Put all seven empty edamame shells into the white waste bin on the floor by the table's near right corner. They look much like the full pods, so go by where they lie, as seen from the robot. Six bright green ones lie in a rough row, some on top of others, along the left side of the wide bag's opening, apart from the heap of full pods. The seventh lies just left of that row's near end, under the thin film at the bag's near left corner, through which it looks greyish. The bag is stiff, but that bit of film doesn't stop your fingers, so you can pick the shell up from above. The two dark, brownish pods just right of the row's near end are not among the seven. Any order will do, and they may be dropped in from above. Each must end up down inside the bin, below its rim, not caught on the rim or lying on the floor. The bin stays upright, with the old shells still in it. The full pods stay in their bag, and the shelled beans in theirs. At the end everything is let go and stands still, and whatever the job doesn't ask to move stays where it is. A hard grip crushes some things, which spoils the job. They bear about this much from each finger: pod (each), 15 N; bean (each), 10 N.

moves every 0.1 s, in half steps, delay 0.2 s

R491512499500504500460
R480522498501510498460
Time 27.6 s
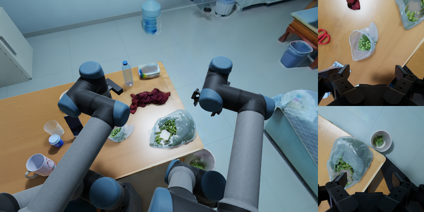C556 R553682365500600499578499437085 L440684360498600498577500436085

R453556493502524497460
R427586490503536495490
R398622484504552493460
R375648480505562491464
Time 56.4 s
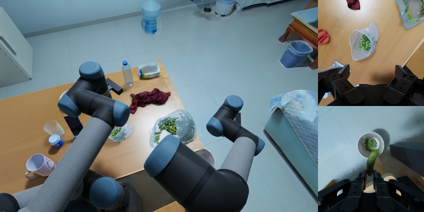C556 R581732360500600500478500402013 L440684360498600498577500436085

R504502500
hold
hold
hold
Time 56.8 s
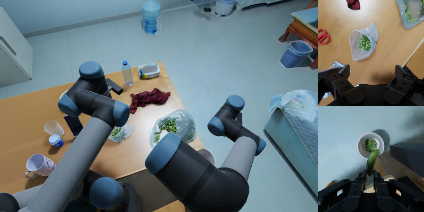C556 R582732360500600500478500402013 L440684360498600498577500436085

hold
hold
R498498499500500500510
R498496499500500500510
R483496497499502502510
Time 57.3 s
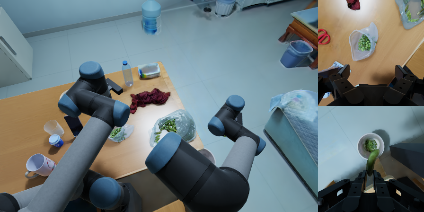C556 R583732360500600500478500402013 L440684360498600498577500436085

R467496497499504502510
R425498493496510502500
R388500490494516503500
R342504484491522504500
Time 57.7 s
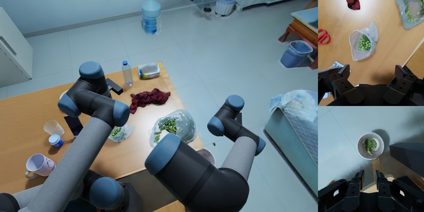C556 R581732360500600500477500403023 L440684360498600498577500436085

R308504479490528506500
R285506475487530506500
R271506471487532506500
R263506469487532506500
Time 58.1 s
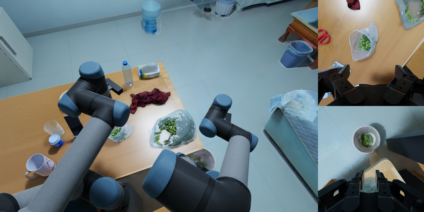C556 R565732359498600497469496405023 L440684360498600498577500436085

R260506470485532505500
R260514470484534507500
R262522471484536507500
R283546474487530506500
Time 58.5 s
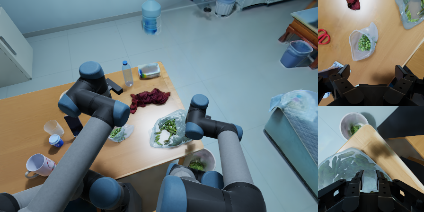C556 R537733356495600492457491410023 L440684360498600498577500436085

R304568475490524506500
R349570481494516503500
R386566484495512501500
R427546490497506501500
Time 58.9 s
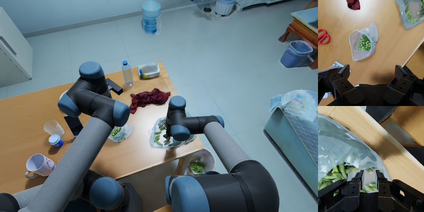C556 R511738354491599487446485417023 L440684360498600498577500436085

R457530493
R477516496
R488508497
R494502499
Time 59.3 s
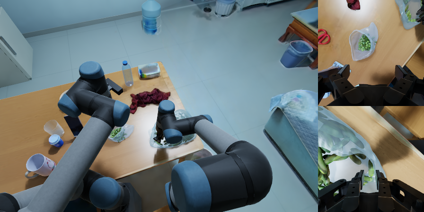C556 R500744352490599486444483419023 L440684360498600498577500436085

R496502500
hold
hold
hold
